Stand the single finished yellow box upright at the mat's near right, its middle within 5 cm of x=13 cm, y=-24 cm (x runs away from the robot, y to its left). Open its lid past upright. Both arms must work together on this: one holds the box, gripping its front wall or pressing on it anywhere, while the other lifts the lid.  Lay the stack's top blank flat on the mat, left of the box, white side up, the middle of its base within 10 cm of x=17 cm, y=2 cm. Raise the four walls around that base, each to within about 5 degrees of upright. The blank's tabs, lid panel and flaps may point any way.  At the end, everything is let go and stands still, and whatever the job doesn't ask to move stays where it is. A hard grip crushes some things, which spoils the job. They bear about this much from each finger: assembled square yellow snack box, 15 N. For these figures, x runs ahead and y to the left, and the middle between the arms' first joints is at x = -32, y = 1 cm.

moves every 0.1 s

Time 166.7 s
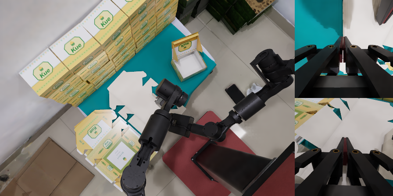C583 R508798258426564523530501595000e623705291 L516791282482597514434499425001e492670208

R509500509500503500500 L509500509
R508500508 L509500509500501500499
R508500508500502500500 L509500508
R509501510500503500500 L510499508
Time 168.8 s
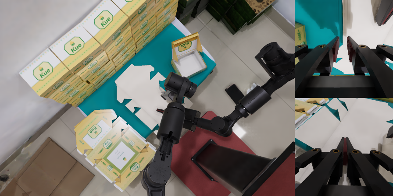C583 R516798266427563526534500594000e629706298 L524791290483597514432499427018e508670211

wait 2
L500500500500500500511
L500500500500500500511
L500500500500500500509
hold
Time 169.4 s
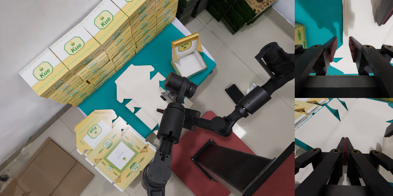C583 R516798266427563526534500594000e629706298 L524791290483597514432499427028e508670211

hold
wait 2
L500494499500500500510
L501488498500500500510
L500485498500500501507
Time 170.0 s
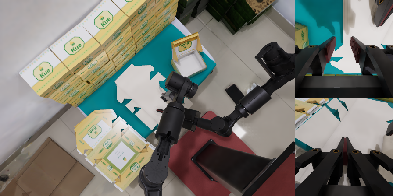C583 R516798266427563526534500594000e629706298 L525788290483598514432499427036e505668212

L500485499
L501485499
L501485499
L500490499
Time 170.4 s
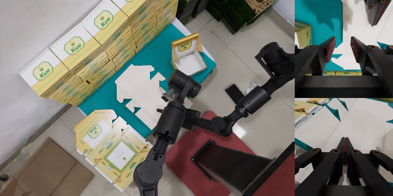C583 R516798266427563526534500594000e629706298 L526783289483597514432498427036e501664213

R500501500 L494494499501501499500e483491501
L489496498502500498500e475491499
R500502500 L484495498
R500502500 L484495497502500499500
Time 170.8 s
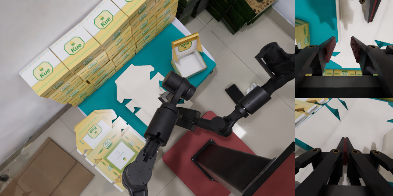C583 R516798266427564526534501594000e629706298 L521781288484597516432501427036e493662212

R500502500 L487495498
R500502499 L487498496503500498500
R500502500 L487500494503500498500
R500502500 L485501493503500498500
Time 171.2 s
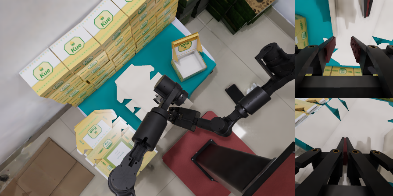C583 R515799266427563526534501594000e628706298 L516779287487597520432506427036e483660210

R500502500 L486501493503500498500
R500502500 L486501493503500498500
R500503500 L486501494503500498500
R500503500 L489501495
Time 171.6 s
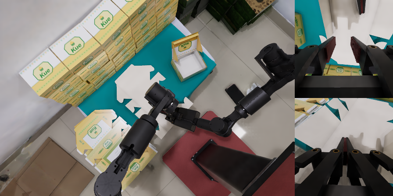C583 R515799266427563526534500594000e628706297 L511780284489596524432511427036e473660205

R501502500 L490501493502499498500
R501502499 L491500491503499497500
R501502499 L489500489504500498500
R501502499 L490500489504500498500
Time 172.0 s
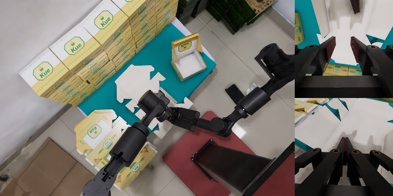C583 R515799266427563526534500594000e628706297 L508780281493595529433517428036e466660200

R501502500 L490501488503500497500
R501502500 L489501488503500497500
R501502499 L489500490503500498500
R501502499 L490500490504499498500
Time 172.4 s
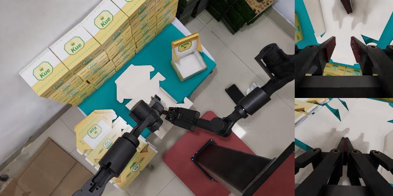C583 R515799266427563526534500594000e628706297 L504780277496594534434523428036e457660192

R501502500 L491501489504499497500
R501502500 L490501488504500497500
R501502499 L489501488504500497500
R501502499 L489501488504500498500
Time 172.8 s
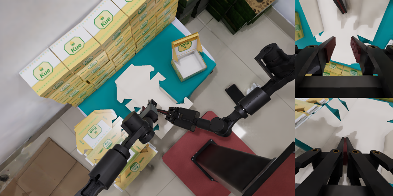C583 R515799266427563526534500594000e628706297 L500780272500592539435530430036e450661184

R501502500 L489501488504499498500
R501502500 L492500491503500498500
R501502500 L493500491503500497500
R501502500 L492500490504500497500
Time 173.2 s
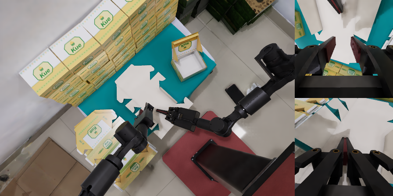C583 R515799266427563526534500594000e628706297 L498780269503590544437536432036e445661176

R501502499 L490501487505499497500
R501502499 L490501488505499496500e488506469
R501502500 L491502488505500496500
L492502490503499498500
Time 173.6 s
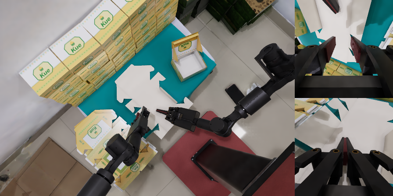C583 R515799266427563526534500594000e628706297 L494780264508586551440544434036e441663164

R501502500 L494501491503500498500
R501502499 L495500491505500496500
R501502499 L493500491505499496500
R501502500 L493502490504499497500
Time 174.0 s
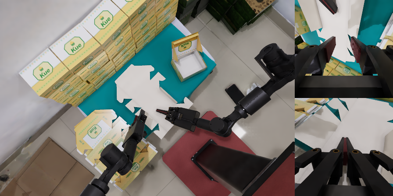C583 R515799266427563526534500594000e628706297 L492780261511582556442552437036e438664156

R501502500 L495501492504500498500
R501502500 L496501492503500498500
R501502499 L496501493503500498500
R501502499 L497501496
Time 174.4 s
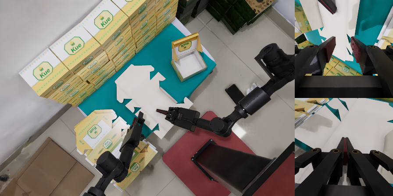C583 R515799266427563526534500594000e628706297 L491780259514579560444556439036e437665149

R501502500 L498501496502499498500
R501502500 L498500496502499498500
R501502500 L497501495502500498500
R501502499 L497501496e501507484
